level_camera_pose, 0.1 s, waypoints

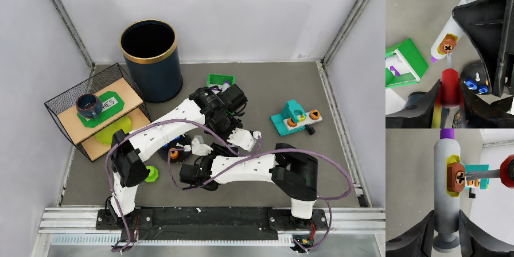R 113 848 373, 31 39 87, 46 -86 22, 32. L 69 767 409, 32 94 7, -53 24 -81, 22. Camera 965, -3 87 48, 100 3 0
R528712343531539587546414522032 L517692352532594507447524419022

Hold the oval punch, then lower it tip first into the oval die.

R528712343530538587546414522000 L518694353532594508452523415000
